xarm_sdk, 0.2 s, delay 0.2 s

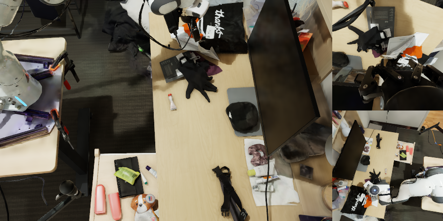R 753 195 172, 27 5 -96, -17 98 0, 88. Camera 524 -660 1140, 6 44 -90, 99 -10 1
arm.set_servo_cartesian([753.4, 194.8, 172.1, 179.7, 15.9, -170.1])
arm.set_gripper_position(850)

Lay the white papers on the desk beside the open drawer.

arm.set_servo_cartesian([773.6, 200.4, 153.8, 180.1, 15.5, -170.2])
